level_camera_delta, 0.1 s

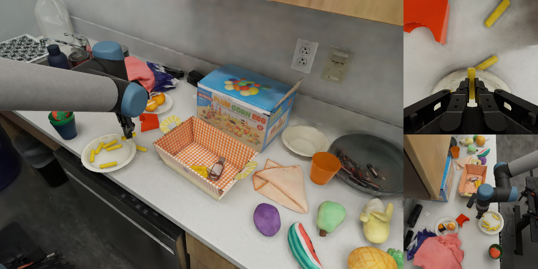R -246 603 667, 0 100 -1, 55 0 -84, 8. Camera 672, 0 68 74, 100 0 0

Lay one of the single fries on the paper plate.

R423510451501521500492
